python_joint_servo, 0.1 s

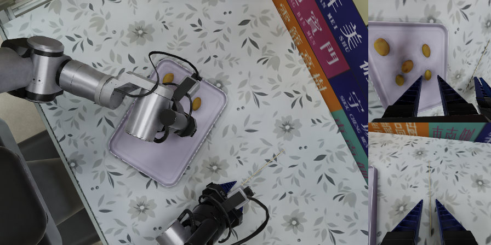R joints -4 -24 9 -105 -21 52 -87, 437 -239 30, 69 15 -70, 21 -98 0, 34. L joints -41 9 -35 -90 22 92 10, 383 -16 53, 24 -14 -96, 48 -85 24, 42. Camera 352 -67 1307, 3 4 -100, 89 -45 1
right.servo_j([-0.076, -0.419, 0.148, -1.837, -0.366, 0.912, -1.524])
right.gripper.move(0.034)
left.servo_j([-0.712, 0.154, -0.604, -1.562, 0.385, 1.609, 0.172])
left.gripper.move(0.042)

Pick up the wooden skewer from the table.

right.servo_j([-0.086, -0.417, 0.151, -1.802, -0.370, 0.889, -1.533])
right.gripper.move(0.024)
left.gripper.move(0.041)
